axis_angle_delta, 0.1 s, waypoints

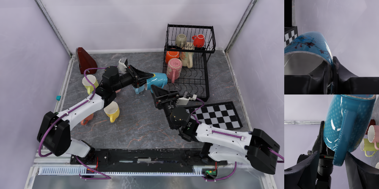R 254 -41 289, 96 28 5, 5 2 -100, 46. L 320 -23 304, 52 -85 -10, 9 -6 99, 8. Camera -154 -20 965, 49 5 -87, 1 -100 -5

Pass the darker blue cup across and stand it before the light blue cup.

right position: -2.7 -0.9 -1.4; rotation: -0.78 0.57 -0.25 2.1; gripper: 4.6
left position: -1.2 2.8 -0.1; rotation: 0.87 -0.43 -0.23 4.8; gripper: 0.0
